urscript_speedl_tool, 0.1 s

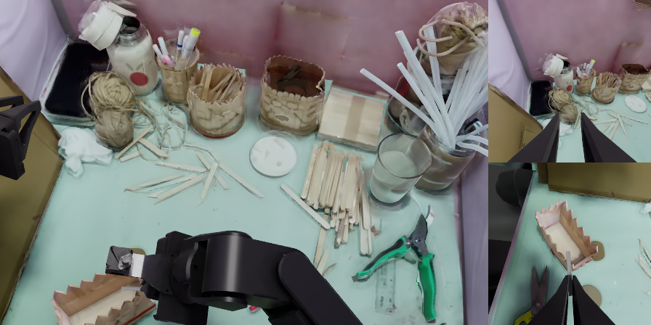R -122 666 193, -64 76 11, 8 -7 99, 4. L -276 540 386, 32 35 88, 94 0 -34, 22. Camera 812, 0 87 49, 100 0 0

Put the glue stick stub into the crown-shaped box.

speedl(in_tool([0.066, 0.009, 0.074, 0.62, -0.17, -1.15]), a=5) # right
rq_move(255) # right
speedl(in_tool([0.000, 0.000, 0.000, 0.00, 0.00, 0.00]), a=5) # left
rq_move(194) # left
